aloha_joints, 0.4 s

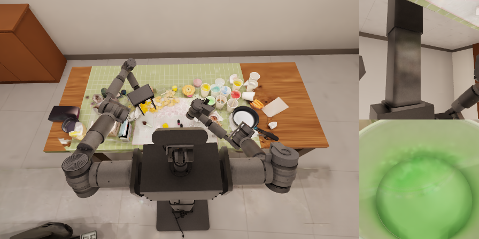R joints 143 -95 -143 -64 -20 95 79, 607 -219 67, 66 -52 -54, -62 -79 0, 71. L joints -153 -95 120 -28 -73 121 -65, 465 197 206, -71 -44 -55, 54 -84 -1, 79. Camera -170 -6 1255, 48 1 -88, -2 -100 -2
[-2.662, -1.665, 2.100, -0.495, -1.278, 2.109, -1.134, 0.99, 2.491, -1.666, -2.489, -1.120, -0.346, 1.663, 1.374, 0.89]

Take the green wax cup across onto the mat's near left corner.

[-2.654, -1.664, 2.100, -0.511, -1.280, 2.112, -1.145, 1.00, 2.499, -1.663, -2.486, -1.138, -0.340, 1.681, 1.362, 0.89]
